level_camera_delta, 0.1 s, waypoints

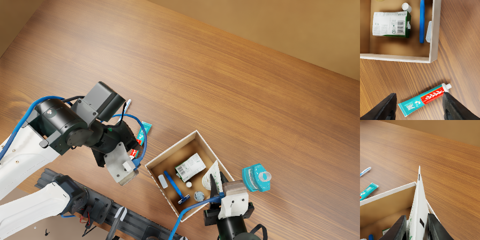R 89 569 28, -16 38 91, 99 1 17, 20. L -122 610 94, 42 89 -15, -75 25 -61, 44. Camera 778, 0 96 29, 100 0 0

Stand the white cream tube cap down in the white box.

R500516499504502502495 L501500500499499500501
